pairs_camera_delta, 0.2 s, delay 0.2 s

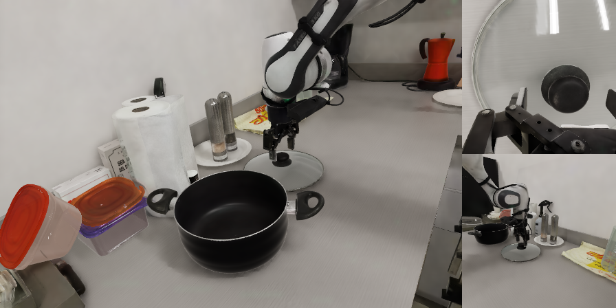R 156 3 856, 13 89 44, -70 40 -60, 84. Camera 457, -12 -89 -44

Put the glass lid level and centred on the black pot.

position x=+1 y=+7 z=+3 grip=-1
